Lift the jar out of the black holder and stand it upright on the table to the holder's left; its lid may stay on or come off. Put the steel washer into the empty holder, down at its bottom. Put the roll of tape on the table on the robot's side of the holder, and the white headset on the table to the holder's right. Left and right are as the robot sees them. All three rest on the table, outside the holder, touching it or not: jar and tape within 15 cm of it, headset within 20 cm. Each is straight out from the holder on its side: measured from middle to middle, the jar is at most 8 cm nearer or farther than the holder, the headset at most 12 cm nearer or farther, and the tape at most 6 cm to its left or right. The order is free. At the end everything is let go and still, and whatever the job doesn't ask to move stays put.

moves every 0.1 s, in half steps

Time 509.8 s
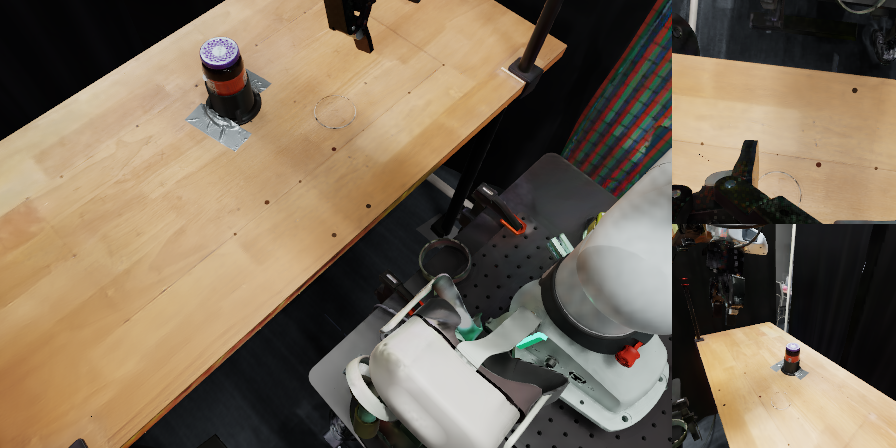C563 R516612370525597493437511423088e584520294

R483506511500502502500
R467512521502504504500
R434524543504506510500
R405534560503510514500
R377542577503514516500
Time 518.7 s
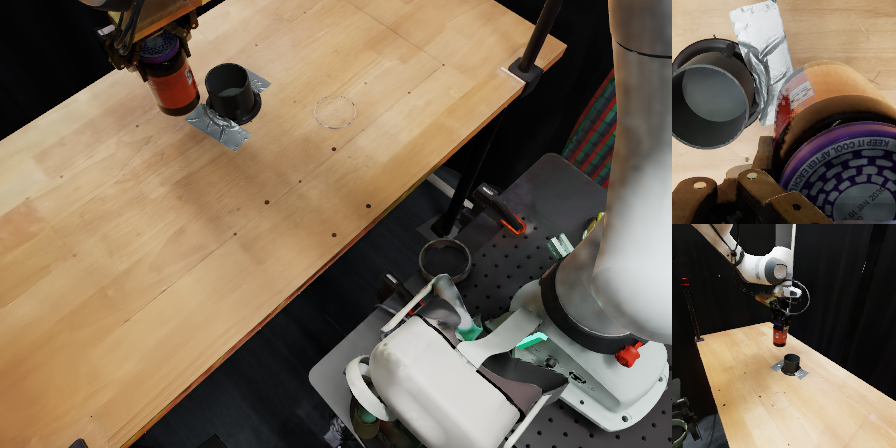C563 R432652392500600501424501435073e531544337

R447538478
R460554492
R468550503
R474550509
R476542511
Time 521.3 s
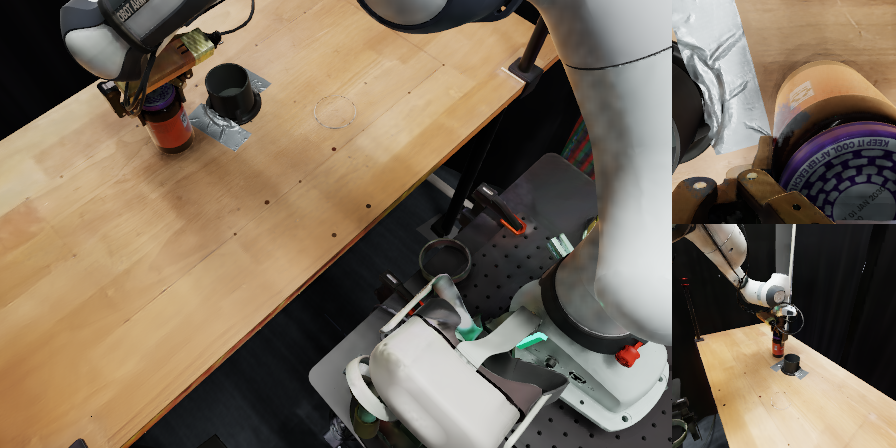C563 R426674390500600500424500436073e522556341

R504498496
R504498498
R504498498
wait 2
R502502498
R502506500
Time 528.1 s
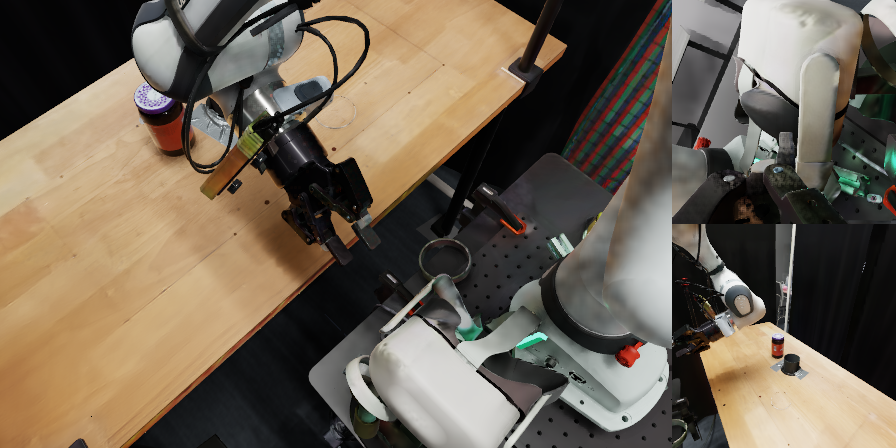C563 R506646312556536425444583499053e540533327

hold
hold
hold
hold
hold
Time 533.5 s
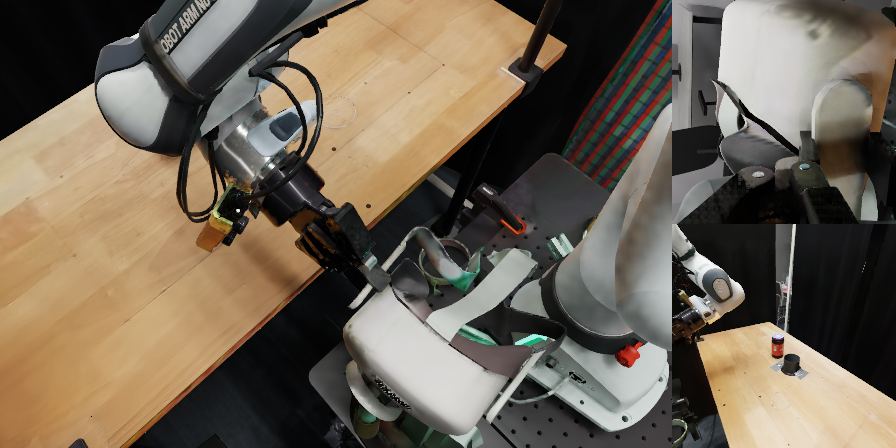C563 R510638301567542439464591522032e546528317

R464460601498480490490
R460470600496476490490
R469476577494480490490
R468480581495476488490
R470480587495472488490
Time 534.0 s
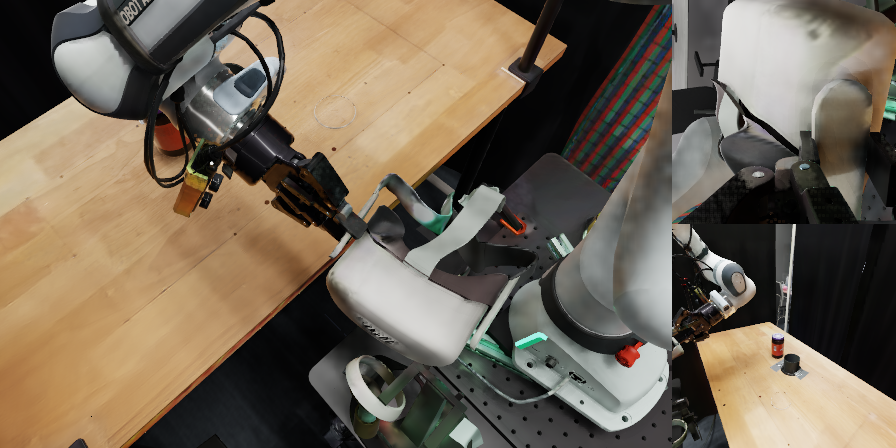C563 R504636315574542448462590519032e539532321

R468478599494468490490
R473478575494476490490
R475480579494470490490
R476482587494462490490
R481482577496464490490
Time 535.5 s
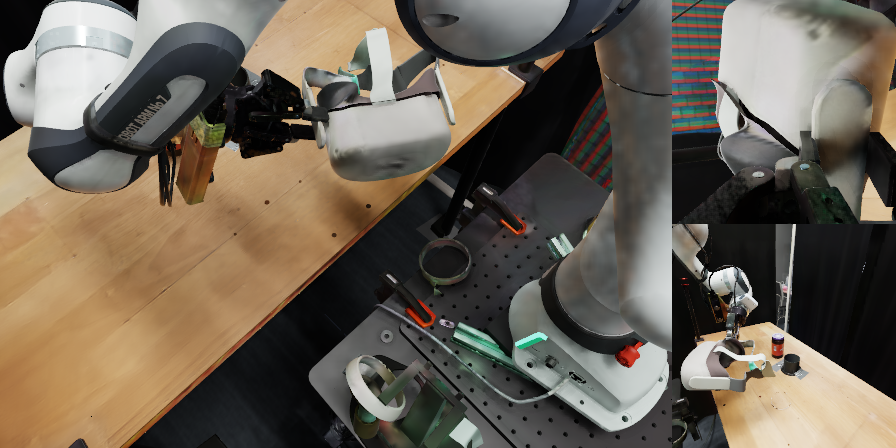C563 R494641359590540520463591485032e524544323

R492496584500444494490
R496492584500442494490
R496486582500442494490
R498482582502440494490
R498480582502440494490
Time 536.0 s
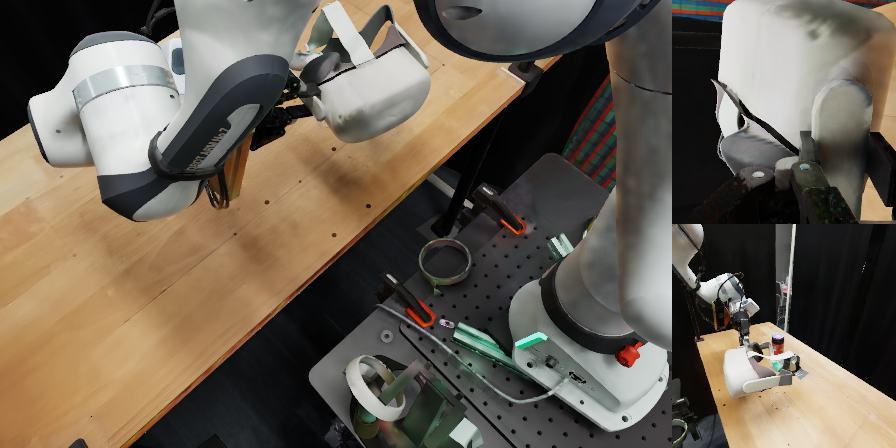C563 R491646374578539549471592473032e526542322

R498480582502440496490
R498480582500442496490
R498480584500442496490
R498480584502442496490
R498478584502440496490
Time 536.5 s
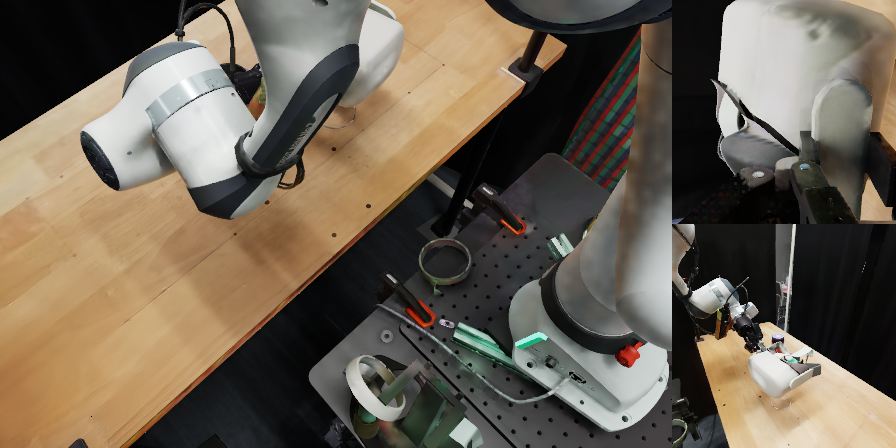C563 R489648388559540570481591464032e532537322

R496482584502440496490
R494482584502440496490
R490494584502446496490
R486506583504452496490
R485508571504462496490
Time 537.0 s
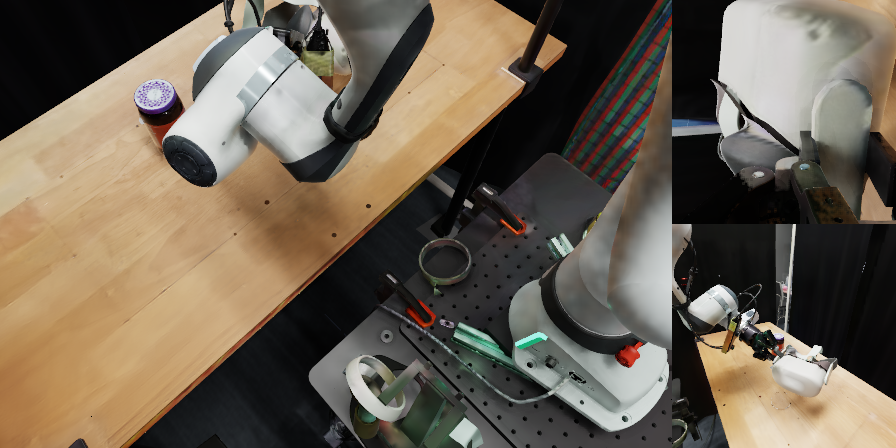C563 R488653403533541585494591459032e539533324

R481522565504472498490
R473536561506482500490
R470542557506488500490
R465556559508492502490
R459562560508494502490
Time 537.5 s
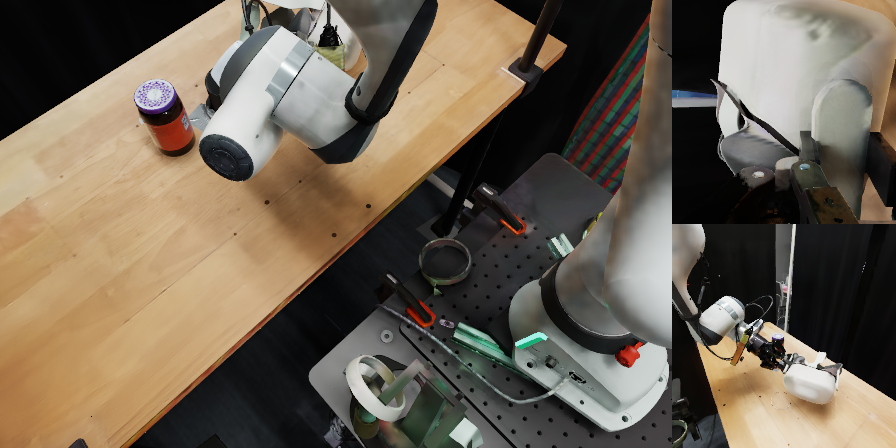C563 R488662412524541588501591458032e536537329

R460558556508494502490
R464556546508496502490
R466548537508496502490
R471538529506496502490
R473524525508496504490
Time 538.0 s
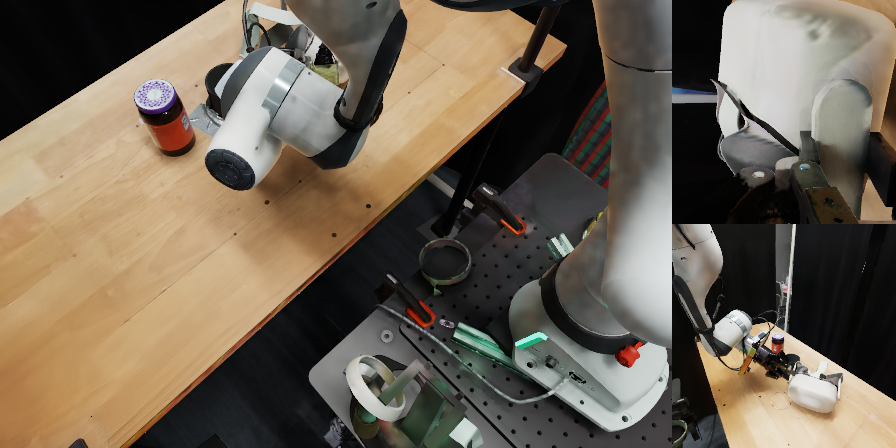C563 R486675416524541588501591458032e528545335

R475514525508496504490
R477508523508496504490
R477506523508496502490
R479506521508496502490
R479502521508496502490
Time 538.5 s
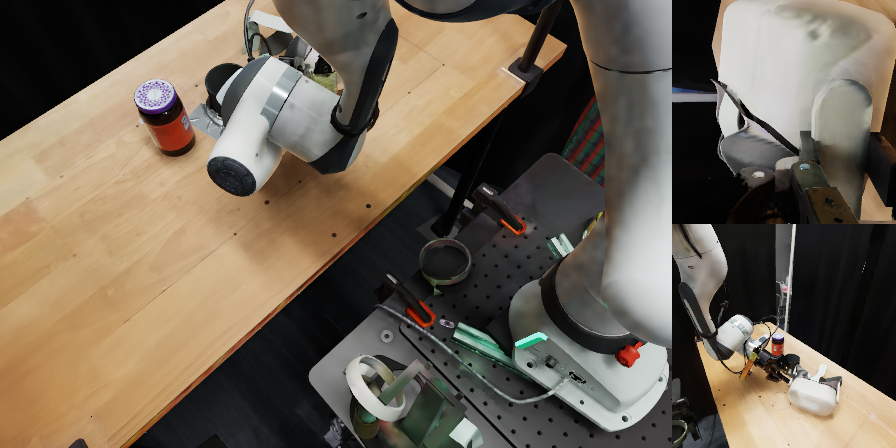C563 R485679417523541588501590457032e526549336

R479502521508496502490
R479502521508496502490
R479500519508496502490
R481498517508496502490
R481498515506496504490
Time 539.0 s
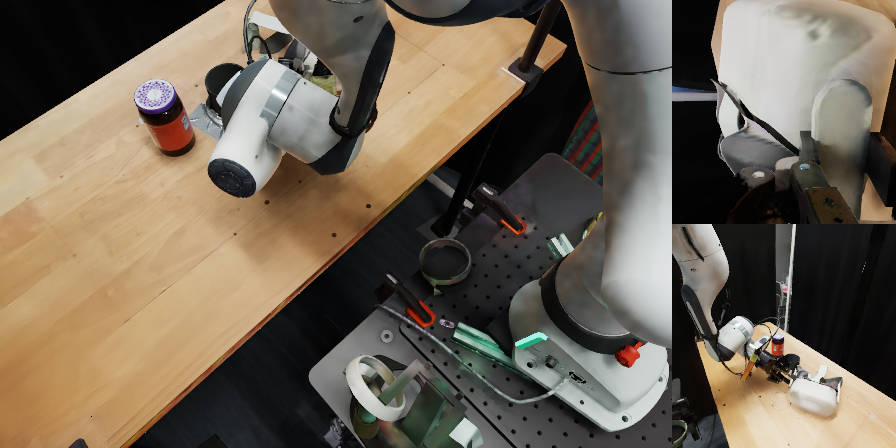C563 R485680417523541588501591458032e525550337

R483498515506496504490
R483498515506496502490
R483498515506496502490
R485498513506498502490
R490496510
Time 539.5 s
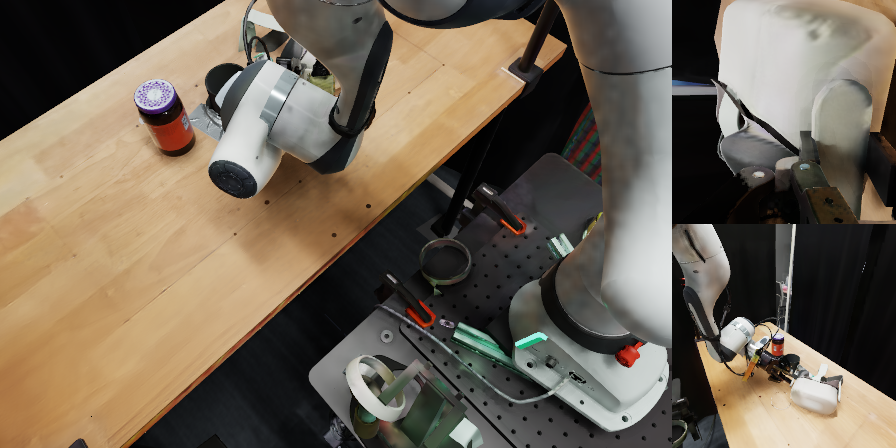C563 R483681419522539589501591460032e525551337

R494496506
R498496502
R500496500
R502496498
R502496498
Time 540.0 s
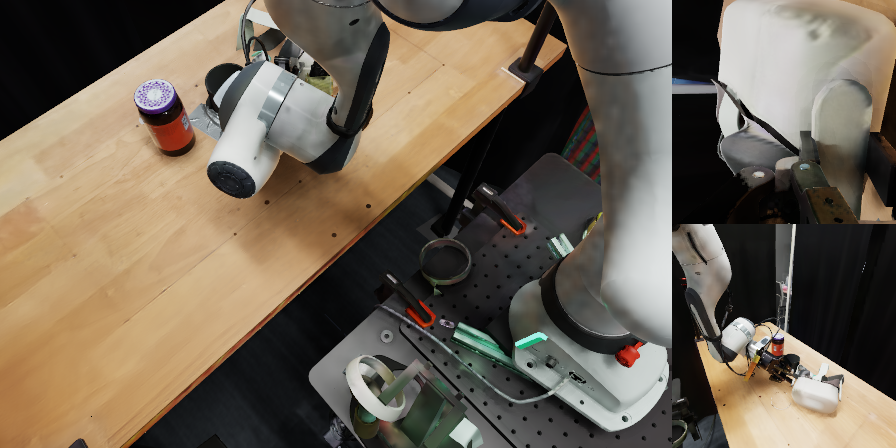C563 R483681419522539590500592460032e524552338

R502494498
R502496500
R502496500
R502496500
R502496498
hold
R500496498500500500521
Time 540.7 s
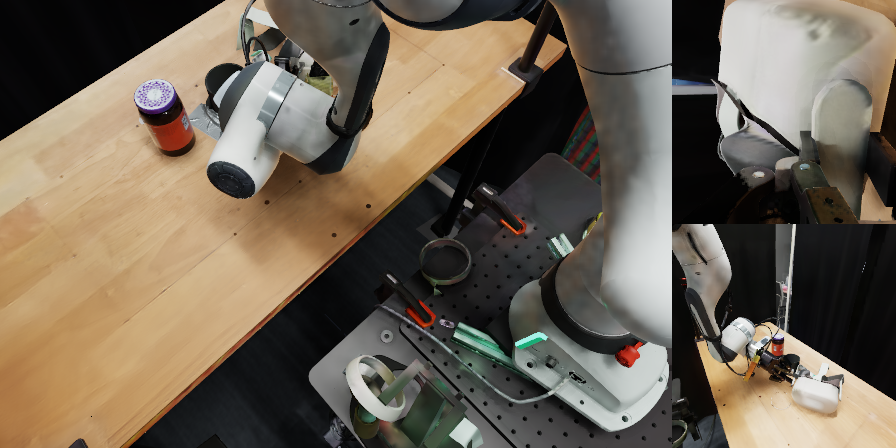C563 R483680419522538590500592461032e524552338

R500496498500500500521
R502496498500500500521
R500502496496498500515
R500508492494498500505
R502514492
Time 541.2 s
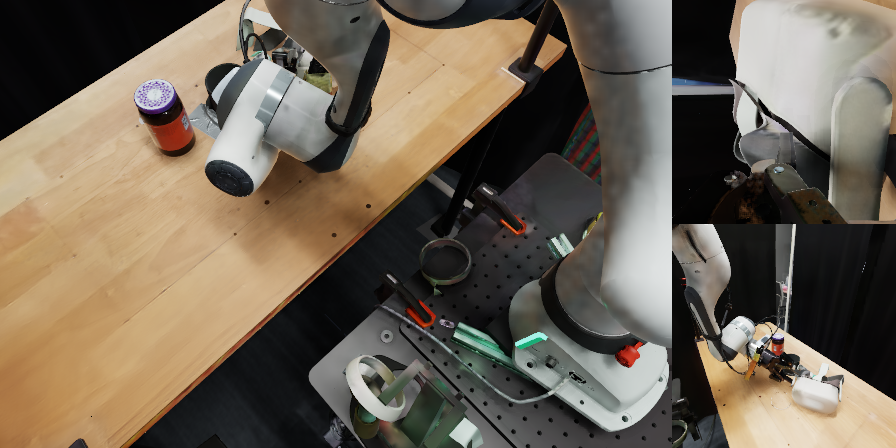C563 R482678420522536591500593463053e524551338

R502514490
R502512492
R502508496
R502504500
hold
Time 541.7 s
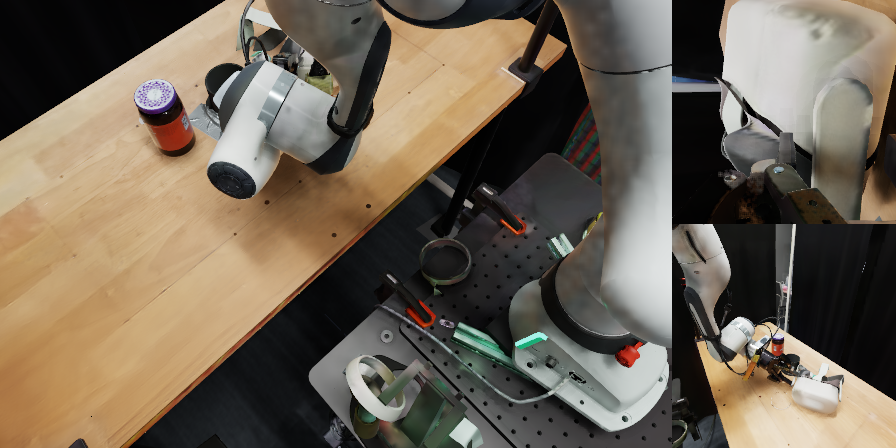C563 R483680419521539590501592460053e525551338

hold
hold
hold
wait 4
R495490482
R492480464
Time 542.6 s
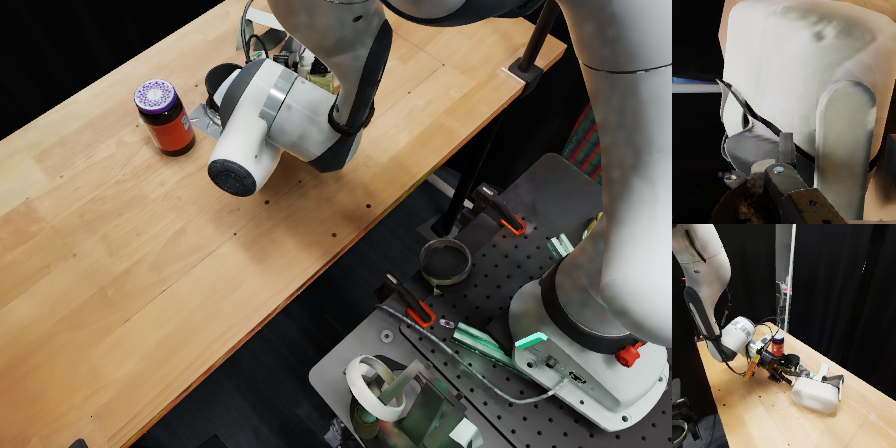C563 R483680419521539590501592460053e525550337

R491458432496500500500
R492438404492502498500
R509408382480502495500
R525384373468500493500
R544370368458500490500
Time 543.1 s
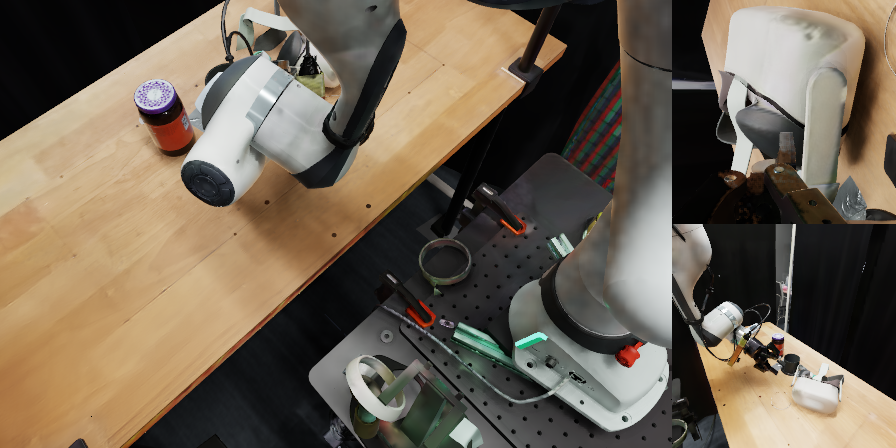C563 R481671404522547585502587451053e531541331

R554362366454498490500
R560378356448498490500
R561396346444496488500
R555430334440496487494
R550458326438496487494
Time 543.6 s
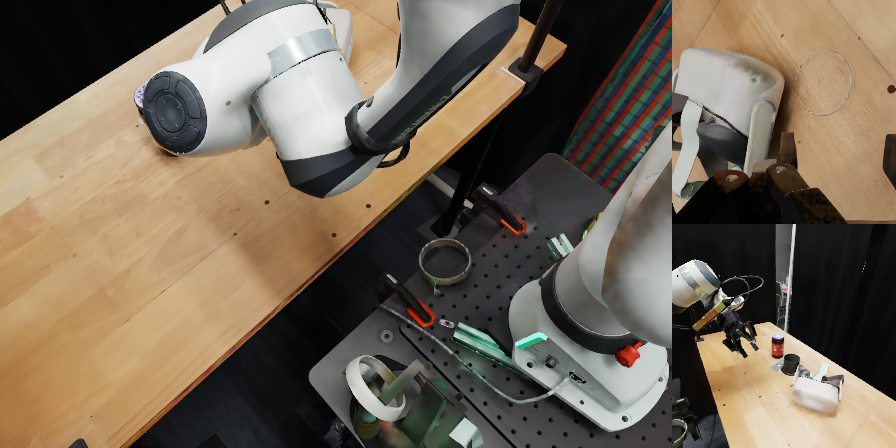C563 R489650373527575561509561421049e558523312

R542488324438496487491
R536508321439496485495
R532520319439496485492
R530524319439498483495
R531526327441498483493
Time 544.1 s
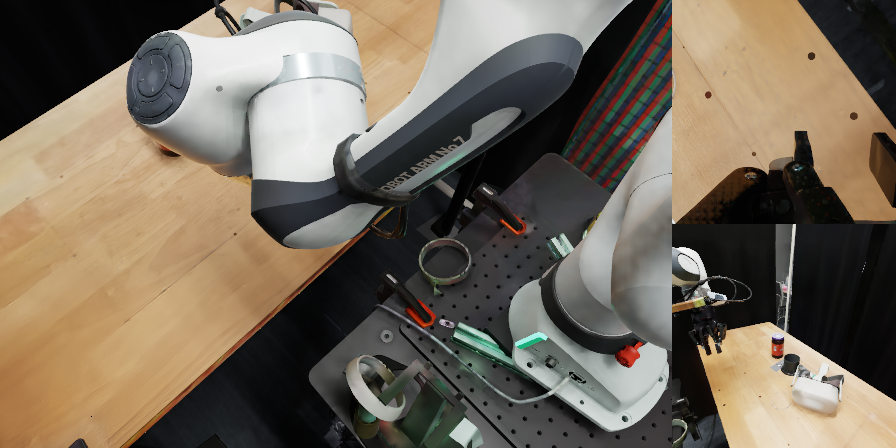C563 R494653339531591527514523404037e567520304

R531524335445498484500
R540538352455498484495
R548554364465498486500
R553568388477500487500
R552582406484500491500
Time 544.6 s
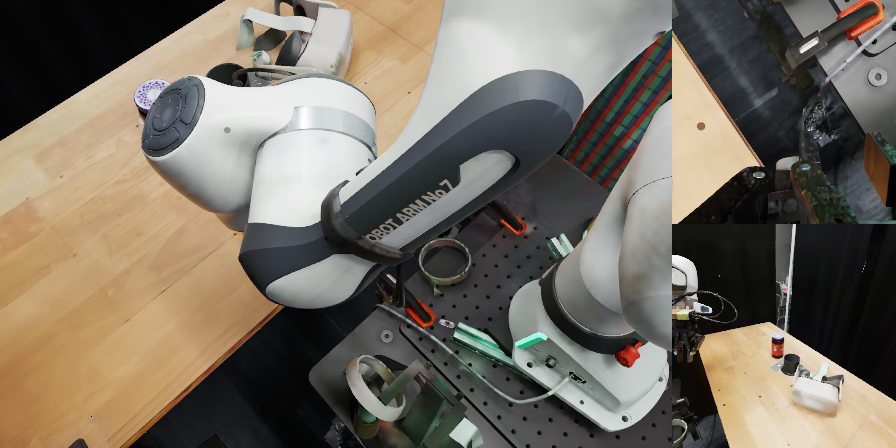C563 R501661314536593504516498401031e567520302

R543576428492500494500
R536568444494502494500
R526548457498504494500
R516536465498506496500
R507520472500506496500
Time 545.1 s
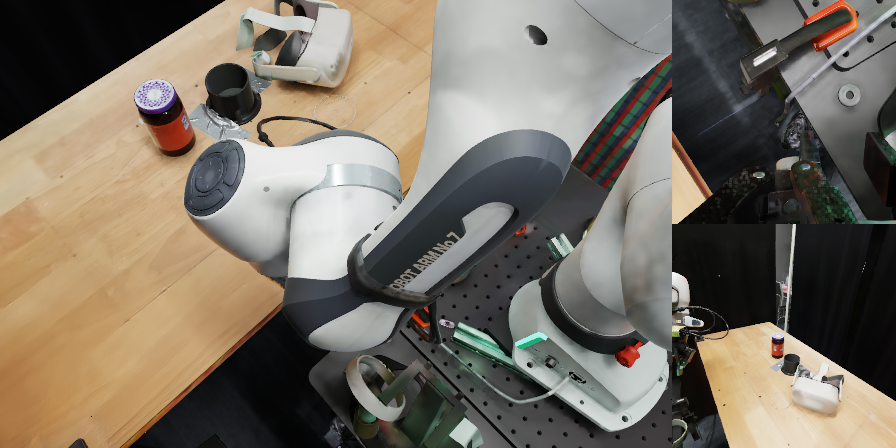C563 R507671307537593503519495402031e562521303

R503512478500506496500
R501506480500506496500
R499504482500506496500
R501504482500506496500
R501504482500506496500
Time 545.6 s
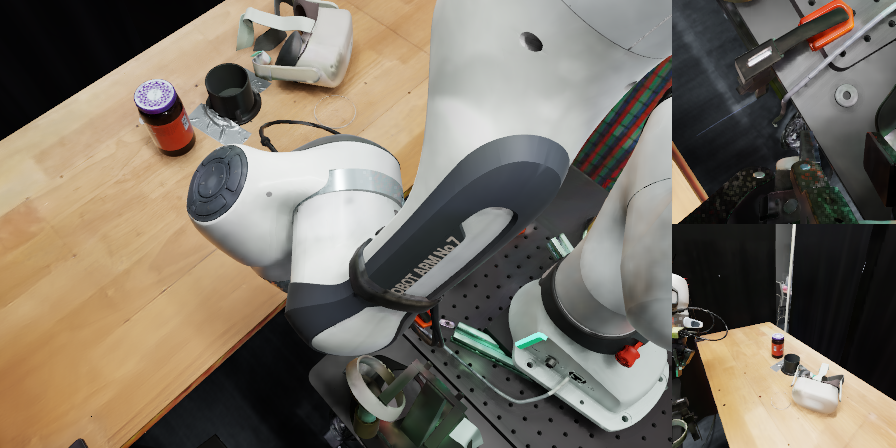C563 R508672306537593503518495402031e562521303

R501504484500506496500
R498502490
R496500496
R496498500
R496498500
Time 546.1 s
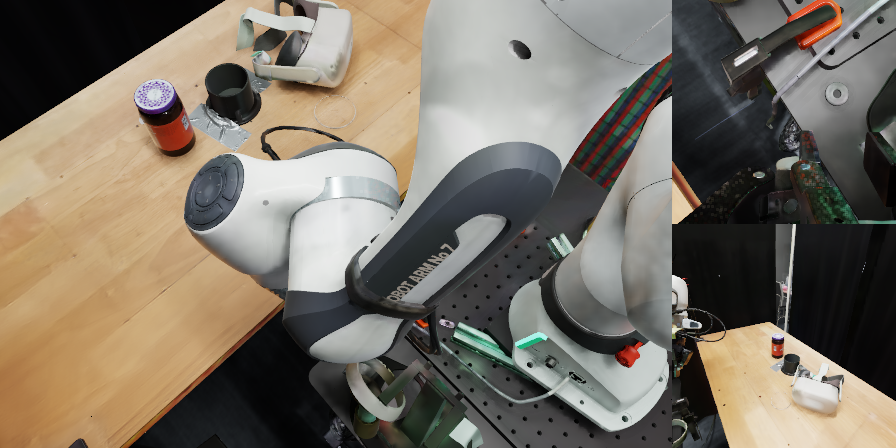C563 R507673304538592502516495401031e560522303

hold
R502496502
R502496502
R502498502
hold
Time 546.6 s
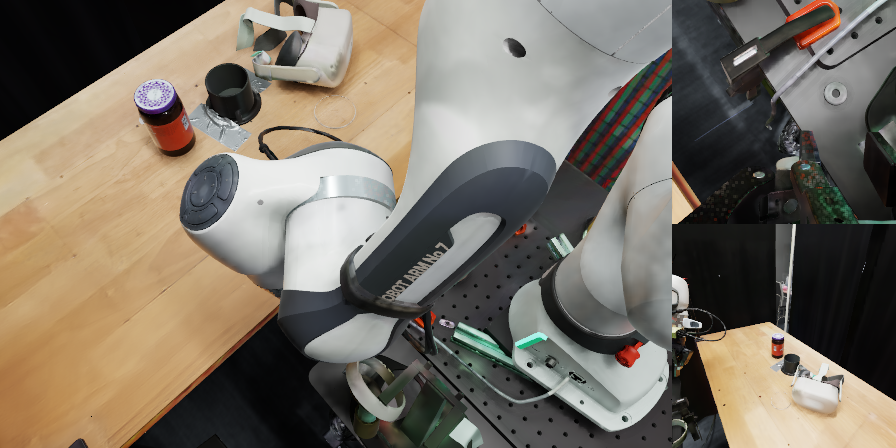C563 R507673304539592502515495401031e560522304

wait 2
R514514499500504504500
R526528493502510508500
R545550488505516512500
R555564486507520516500
R553560484505518516500
R545556486503514518500
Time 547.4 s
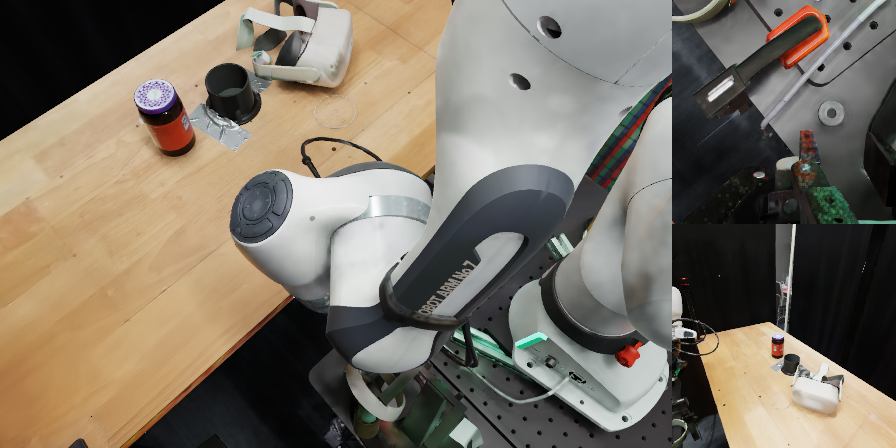C563 R514681302534594500506498400031e559522304

R533548487503510518500
R526544489503508518500
R520534491503506516500
R514530495503502516500
R508526496503500514500
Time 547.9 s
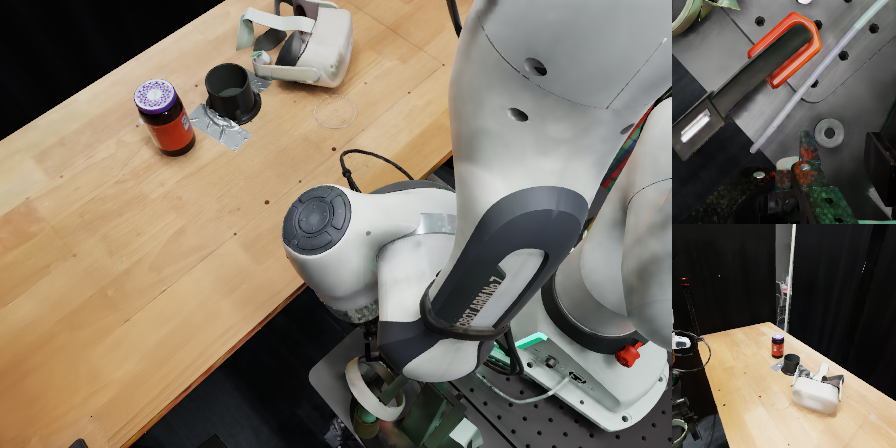C563 R518687301526597499500499400031e556523305

R506524498501498514500
R506524498501498514500
R506520500501498512500
R506520500499498512500
R506520500499498512500
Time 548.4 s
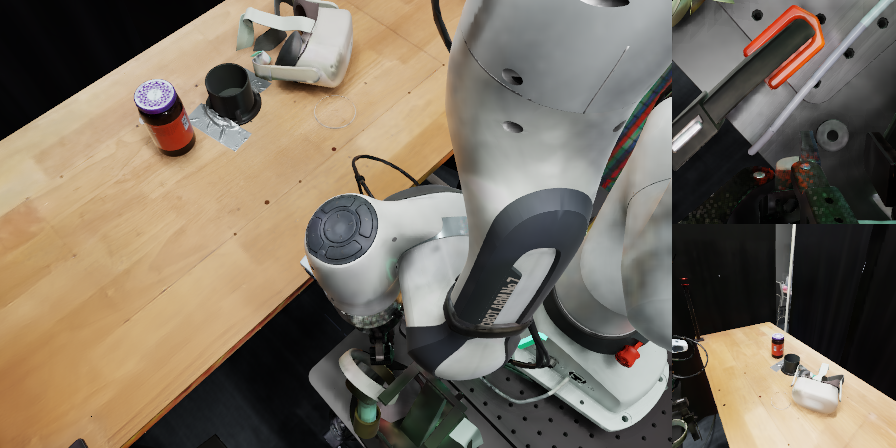C563 R518690301521598500500500400031e553524306

R504516498500498510500
R506512496500498508500
R504508494
R504504492
R504502492
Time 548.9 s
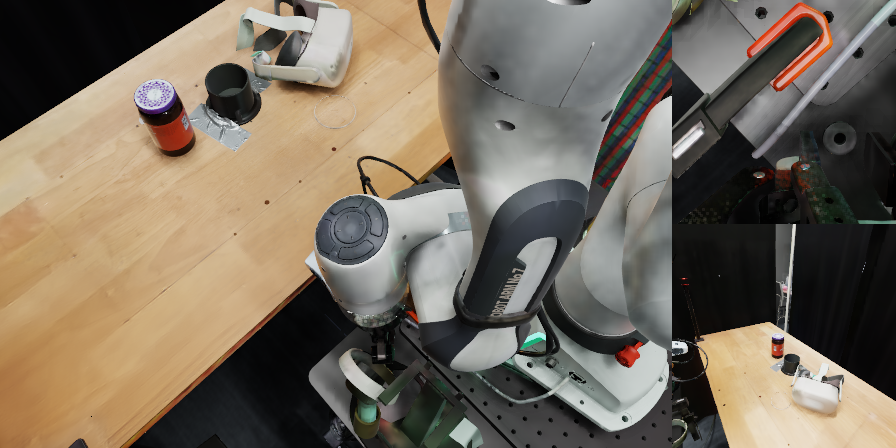C563 R518692302518598500499501400031e551525308

R502502492
R504500492
R502500494
R500500496
hold
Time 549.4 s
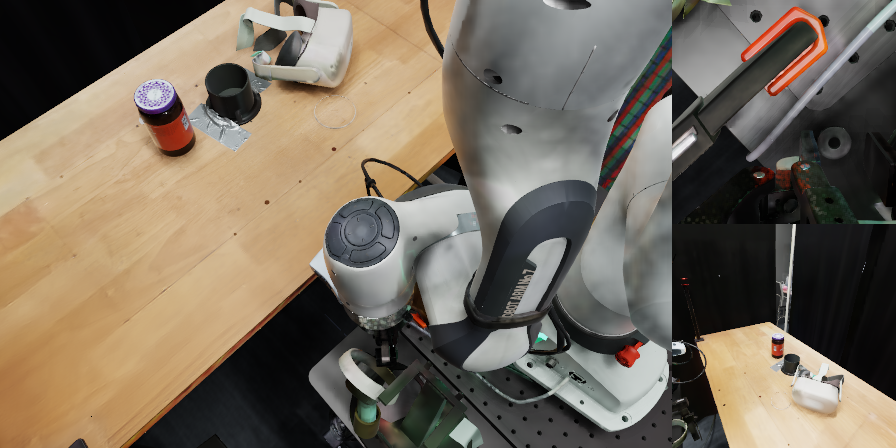C563 R519693301516599500501500400031e551525308

hold
hold
R498508498500500504500
R498514498500500508500
R500516498500502506500
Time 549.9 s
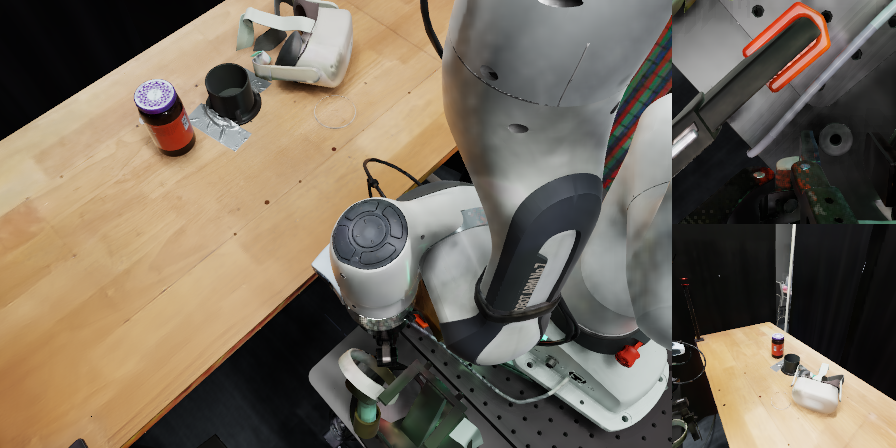C563 R519693301513599501501501400031e550525308

R502520496498502506500
R500522496498502506500
R498522496500502506500
R500522496
R498520494
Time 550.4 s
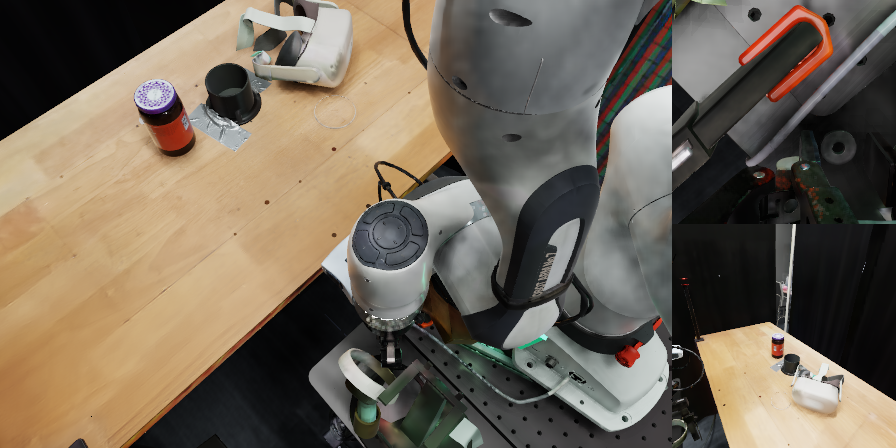C563 R519695301509600500500500400031e546527307

R496518494
R494516494
R492516496
R490512496e474514505
R488510495e476512505
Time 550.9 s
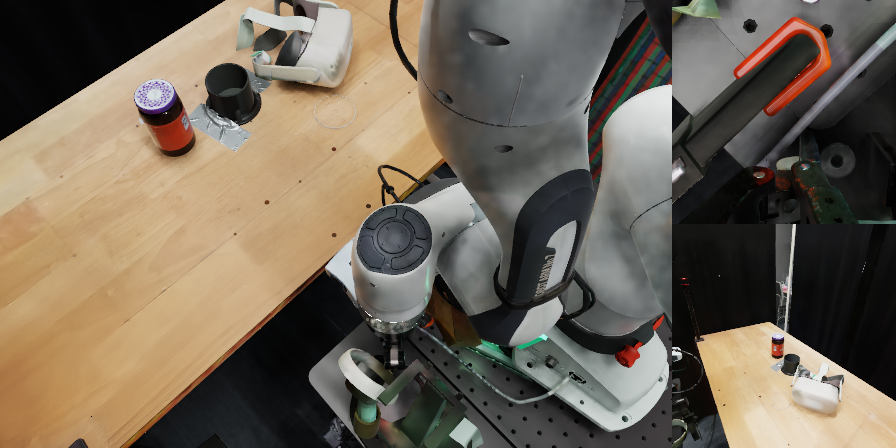C563 R521697300509600500500500400031e543528306

R486510497
R484508499
R484508499
R482508499
R482508501
R482508501
R484508501
R484508501
R484508499
R484508499
R484508499
R484504499
R484500501
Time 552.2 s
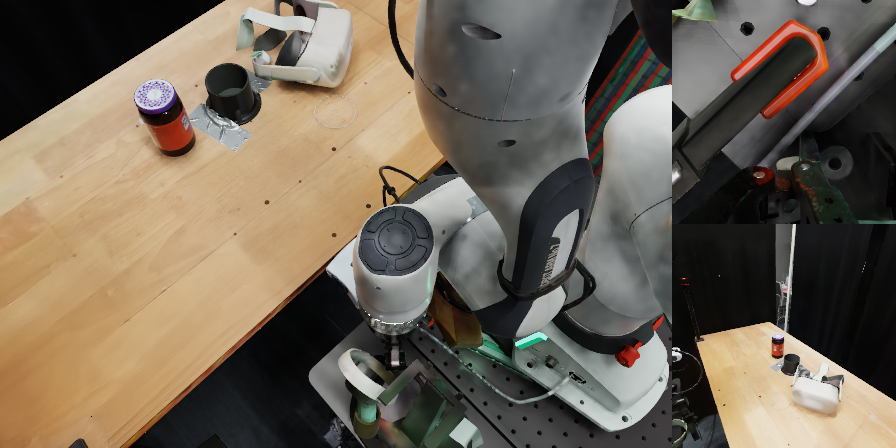C563 R521697300509600500500500400031e543528307

R484500501500500502493
R484498501500498502493
R484498501500498502470
R486498503502500502476
R486498503502500500478
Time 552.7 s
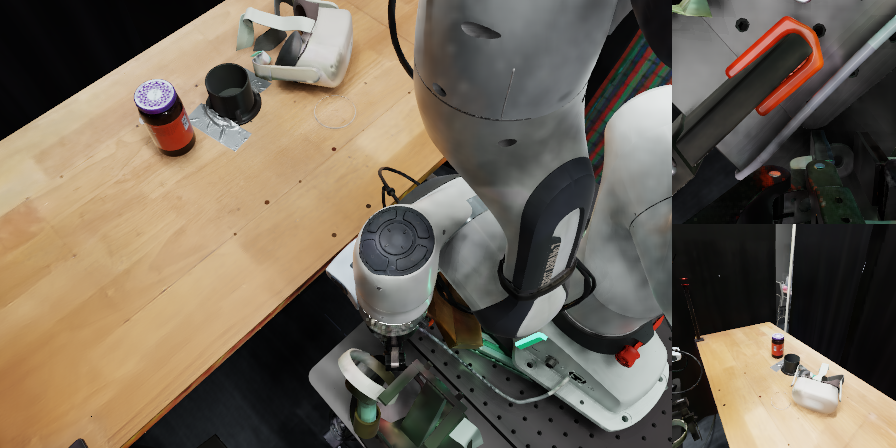C563 R520697300509600500501500400019e543528307

R486500505502500500481e500500510
R486500505502500500481
R488500505502500500481
R490500506
R492500506
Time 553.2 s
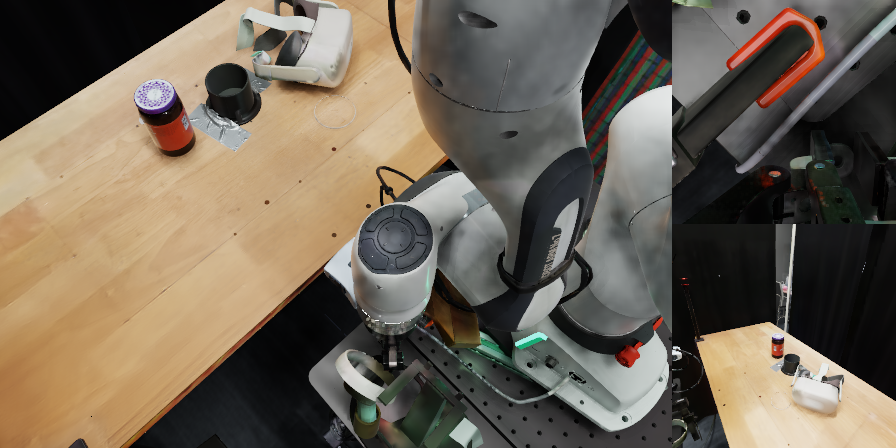C563 R520697300508600499501499400019e543528308

R494500506
R494500504
R494500504
R494500504
R494500504
R494500504
R496500504
R496500504
R496500504
R496500504
R496500504
R496500504
R496500504
R496496504
